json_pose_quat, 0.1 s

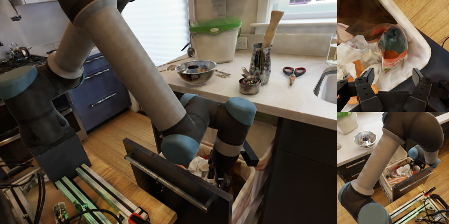R 267 -511 -164, -19 18 -97, -70 -72 1, 67. Camera -103 -733 382, 60 62 -51, 65 -75 -13
{"arm": {"position": [0.267, -0.511, -0.164], "rotation": [0.047, -0.918, 0.374, 0.123], "gripper": 0.067}}

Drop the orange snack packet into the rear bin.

{"arm": {"position": [0.263, -0.509, -0.180], "rotation": [0.047, -0.918, 0.375, 0.123]}}
